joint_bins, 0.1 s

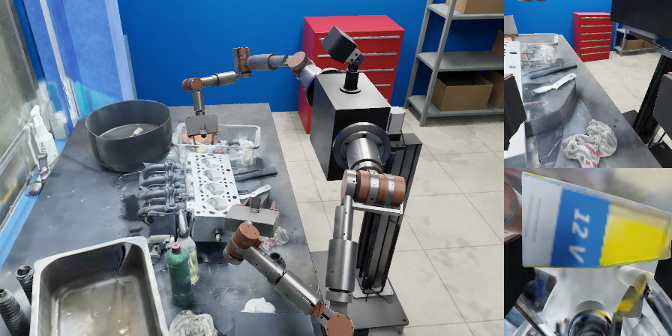R joints -39 30 43 -88 96 85 -66, 473 -369 82, -6 43 -90, 99 15 0, 72. L joints -96 -40 94 -122 -128 76 62, 292 277 252, -35 -91 -20, -93 35 4, 72. Camera 426 1314 1107, -8 -82 -56, -99 10 0

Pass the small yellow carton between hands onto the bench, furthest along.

127 128 128 127 128 127 128 235 109 121 148 129 142 118 117 255
